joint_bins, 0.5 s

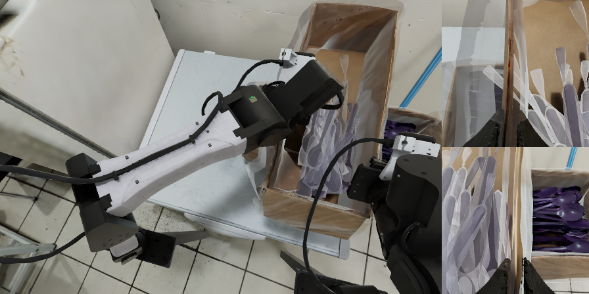R joints 15 53 52 -43 16 12, 279 -244 288, 74 -9 -67, -9 -100 4, 11. L joints -48 115 108 -43 -27 -34, 411 -68 282, 72 -12 -68, -11 -99 6, 11. Camera 112 -32 745, 30 19 -94, 22 -97 -12

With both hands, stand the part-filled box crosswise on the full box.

127 127 129 127 126 126 0 128 127 128 128 128 128 0
